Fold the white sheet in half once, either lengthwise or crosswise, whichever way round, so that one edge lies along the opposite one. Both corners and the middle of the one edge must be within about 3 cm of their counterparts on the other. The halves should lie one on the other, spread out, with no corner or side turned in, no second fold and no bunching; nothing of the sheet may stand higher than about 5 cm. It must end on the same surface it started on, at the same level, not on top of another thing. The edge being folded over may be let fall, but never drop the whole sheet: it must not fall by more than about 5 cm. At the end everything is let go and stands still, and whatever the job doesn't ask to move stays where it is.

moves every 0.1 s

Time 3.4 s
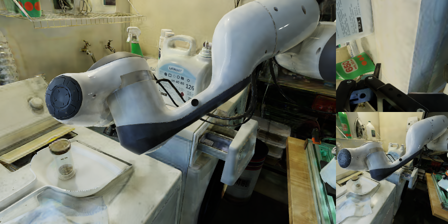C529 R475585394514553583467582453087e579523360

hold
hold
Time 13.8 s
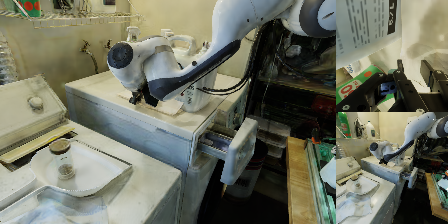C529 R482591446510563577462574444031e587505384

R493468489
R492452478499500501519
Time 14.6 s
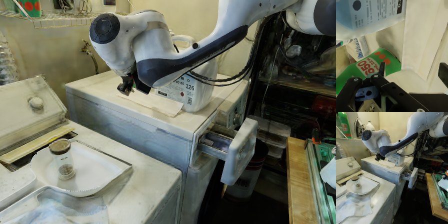C529 R476572433509562578462574445081e587503378

R509489497497502499510
R508489498497502500500
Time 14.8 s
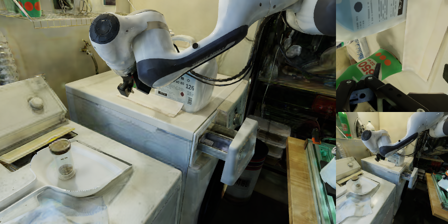C529 R477572433509562578462574445087e587503378

R507489497
R506489497
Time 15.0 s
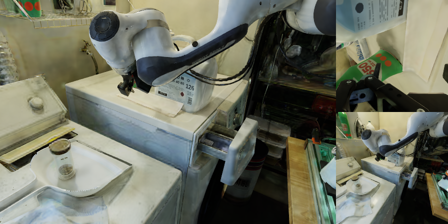C529 R477572433510563577461574445087e587503378

R506490496
R505494496
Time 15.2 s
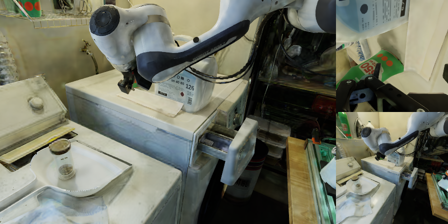C529 R477569433510564576461573444087e588502379

R504498498
R503502499
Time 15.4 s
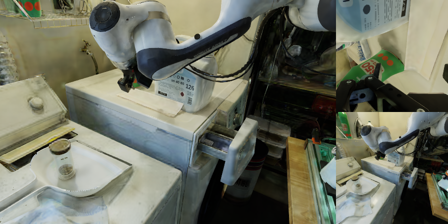C529 R478568432510564576461573444087e588501379

R503504500
R502503501
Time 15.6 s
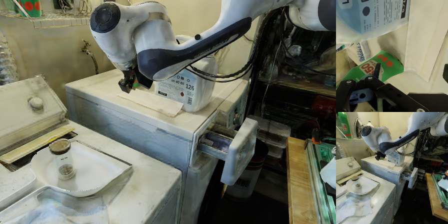C529 R478569432510564576461573444087e589501379

hold
hold
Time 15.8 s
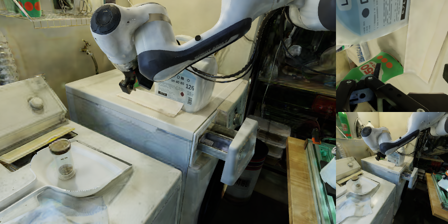C529 R479570432511564576462573444087e589501379

R498499500
R498499500
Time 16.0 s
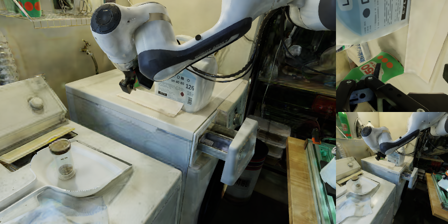C529 R479569432511564576461573444087e589501379

R498500500
hold
R498501500
R498501500
R498501500
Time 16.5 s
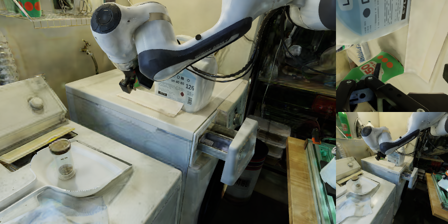C529 R479569432511564576461573443087e589501379

hold
hold
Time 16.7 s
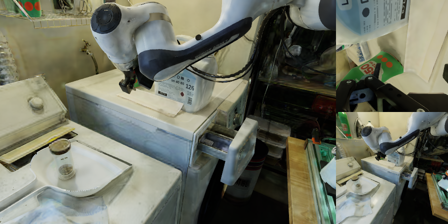C529 R479570432510564576461573443087e589501379

hold
hold
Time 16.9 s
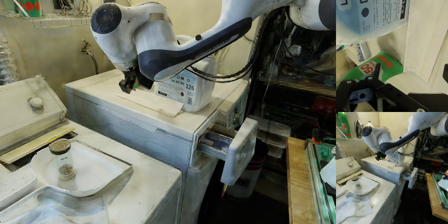C529 R478570432510565576461573443087e589501379

hold
hold
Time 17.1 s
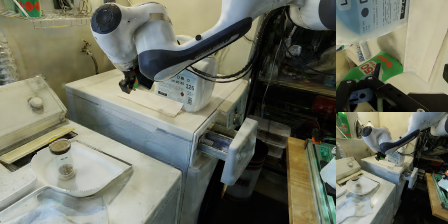C529 R478570432510565576461573443087e589501379

hold
hold
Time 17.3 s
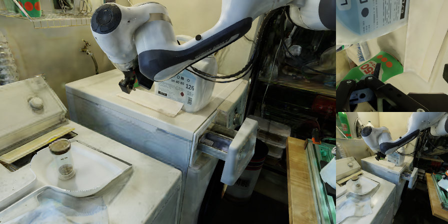C529 R478570432510564576461573443087e589501379

hold
hold
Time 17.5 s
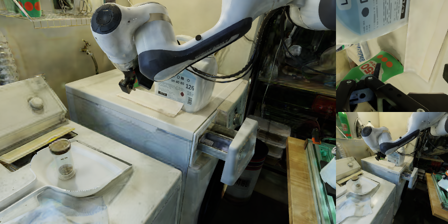C529 R478570432510564576461573444087e589501379

hold
hold
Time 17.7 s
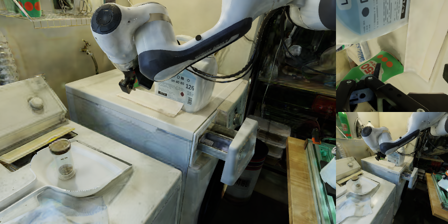C529 R478569432510564576461573444087e589501379

hold
hold
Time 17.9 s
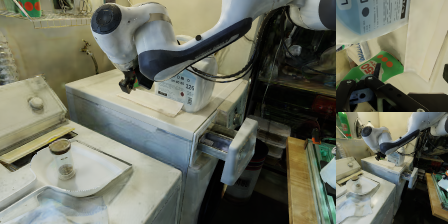C529 R478569432510564576461573444087e589501379

hold
hold
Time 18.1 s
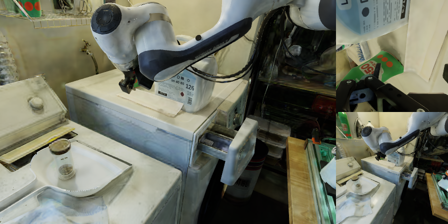C529 R478569432510564576461573444087e589501379

done
